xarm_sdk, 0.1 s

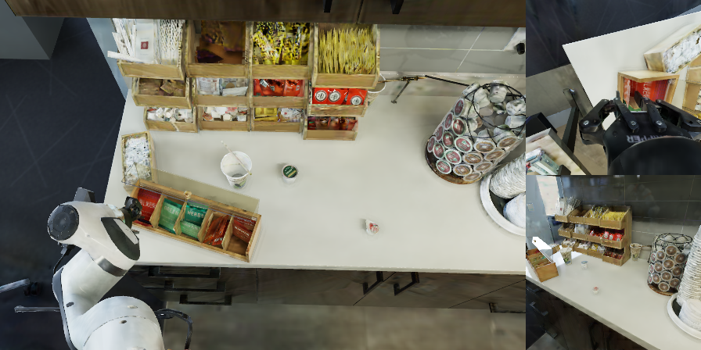R 464 490 75, 33 -6 -94, 92 -21 34, 39. Camera 126 120 1112, 45 4 -89, 10 -100 1
arm.set_servo_cartesian([464.0, 490.1, 74.7, 160.1, -0.7, 77.3])
arm.set_gripper_position(379)

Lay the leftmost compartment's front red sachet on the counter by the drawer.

arm.set_servo_cartesian([471.1, 490.5, 71.7, 158.9, 0.2, 77.4])
arm.set_gripper_position(130)
